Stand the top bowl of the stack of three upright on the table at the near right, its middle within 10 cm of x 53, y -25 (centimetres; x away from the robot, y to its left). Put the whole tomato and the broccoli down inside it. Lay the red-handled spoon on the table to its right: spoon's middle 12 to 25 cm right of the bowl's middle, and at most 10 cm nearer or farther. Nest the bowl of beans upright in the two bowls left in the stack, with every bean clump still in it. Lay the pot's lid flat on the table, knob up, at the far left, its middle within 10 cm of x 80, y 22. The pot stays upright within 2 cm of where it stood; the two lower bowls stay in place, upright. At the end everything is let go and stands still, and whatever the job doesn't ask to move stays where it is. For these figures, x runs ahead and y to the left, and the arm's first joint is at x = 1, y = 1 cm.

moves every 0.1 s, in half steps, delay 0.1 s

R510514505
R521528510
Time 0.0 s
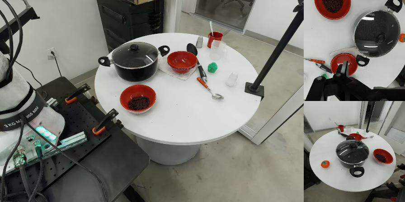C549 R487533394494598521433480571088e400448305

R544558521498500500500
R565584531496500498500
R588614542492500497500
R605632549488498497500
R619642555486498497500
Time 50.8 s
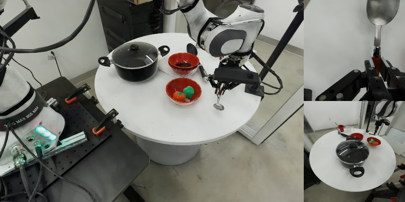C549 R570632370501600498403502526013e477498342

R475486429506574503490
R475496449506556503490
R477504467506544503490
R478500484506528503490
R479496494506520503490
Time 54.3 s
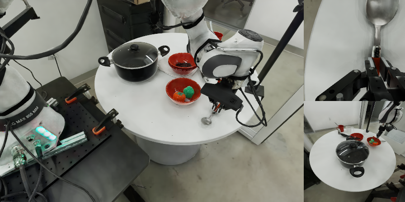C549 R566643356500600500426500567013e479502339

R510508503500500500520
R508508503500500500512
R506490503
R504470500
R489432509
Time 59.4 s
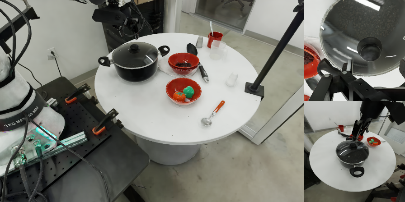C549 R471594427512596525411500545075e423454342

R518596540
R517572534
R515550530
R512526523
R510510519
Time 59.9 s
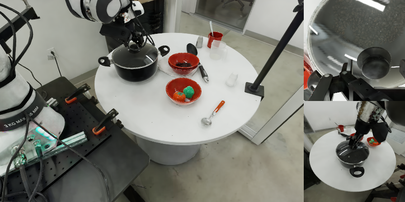C549 R472609431512596524410500545075e431461355

R506500515
R507498511
R505498509
R503498508
R503498506
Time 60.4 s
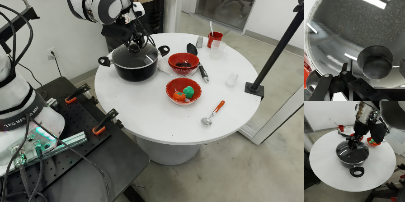C549 R473610432512596524411500545075e432463356

R501500506
hold
hold
hold
hold
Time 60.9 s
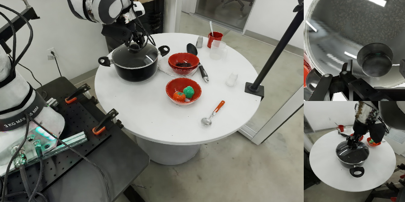C549 R473610433512596525411500545075e432463356

hold
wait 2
R500500498500500500460
R500500498500500500460
R500500498500500500460
R500500500500500500460
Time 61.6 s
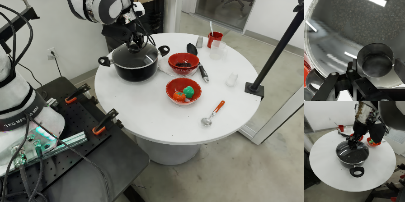C549 R473610433512596525411500545057e432463357

R500500500500500500460
R500500498500500500460
R500484498500500500460
R500468498500500500460
R502448504
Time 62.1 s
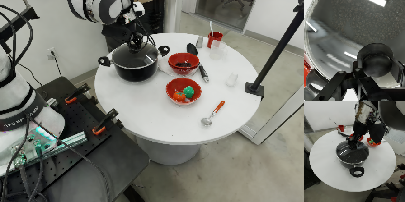C549 R474610433512596525411500545046e431463356

R505430511
R519412548
R533402584
R549404630
R559412661
R567432682
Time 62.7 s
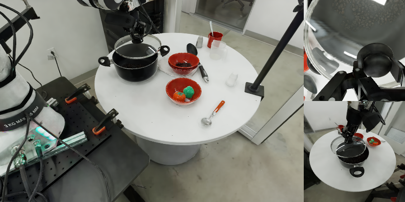C549 R478599444512596525411500545046e431462356

R574454695
R577478701
R579496703
R574524691
R570544678
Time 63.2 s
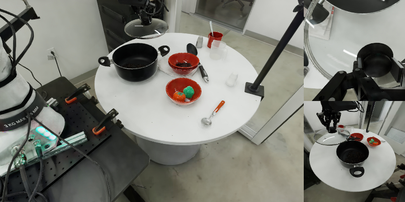C549 R489593475512596525411500545046e435474368

R559586649
R549618624
R537630590
R527628567
R521594548
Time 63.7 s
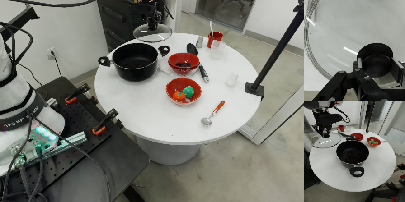C549 R497610494512596524410500545046e441499383

R518560540
R516516536
R515486532
R511470527
R510466521
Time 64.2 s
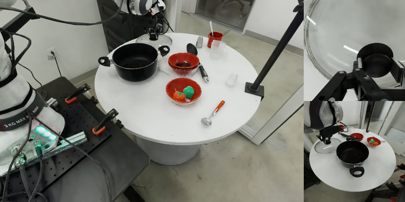C549 R498628498512596523410500544046e443516387

R506468517
R505474513
R503478510
R502486504
R500492500
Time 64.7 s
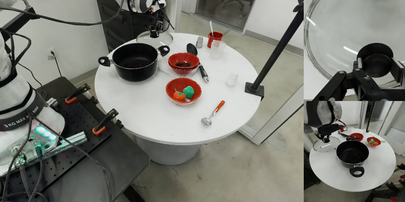C549 R499624500513596525411500545046e443516387

R498496498
R498500496
R498500498
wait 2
R498516500
R500532502
R502548504
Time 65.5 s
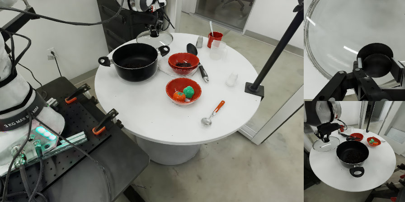C549 R499624500512596524411500545046e443516387

R503560506
R505558511
R506550515
R506536517
R506524517
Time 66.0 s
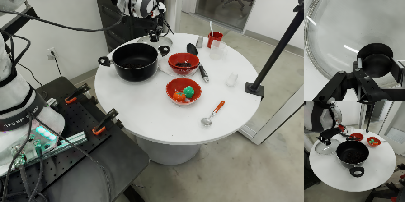C549 R499632499512597523411500545046e443522388

R506514515
R505510513
R503508510502500500524
R503508508502500500524
R501508508502498500524
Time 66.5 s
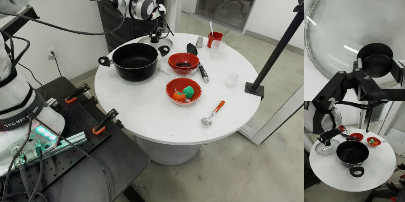C549 R500634501512596524411500545050e443525388

R500512504500498500517
R493500493498498502507
R490482485
R487432474
R480386460
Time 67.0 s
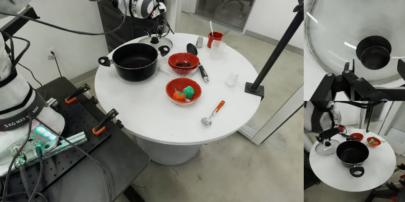C549 R500632502513596525411500545070e443524388

R475356449
R469344436
R467372432
R467404430
R471450437496500504500
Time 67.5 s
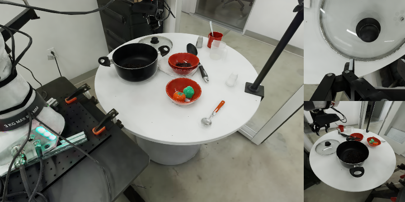C549 R499608501514595527411500545070e442505385

R473482447
R478502457
R481506468
R484504476
R488500481
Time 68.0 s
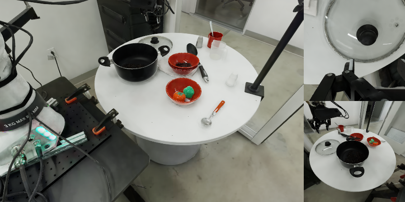C549 R497603496513596525411500545070e440496382

R488500481
R488506481
R490512483
R493514487
R497512494
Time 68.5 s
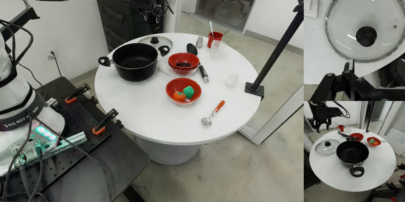C549 R496602494512596525411500545070e440494381

R500506500
R502502504
R503498506
R503498506
R503498506
R503498506
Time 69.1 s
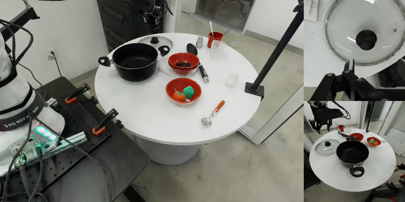C549 R495604493512596525411500545070e440493381

R504498504
R502500504
hold
hold
R502504502
R500504502
R500504502
R500504500
R500504500
R500504500
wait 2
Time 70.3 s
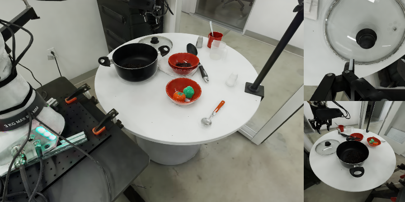C549 R496603493512596525411500545070e440493381

hold
hold
hold
hold
hold
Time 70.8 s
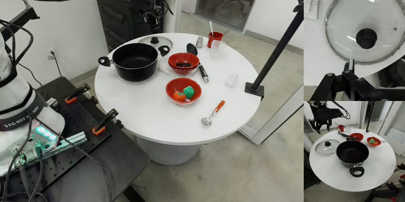C549 R496603493512596525411500545070e440494381

done
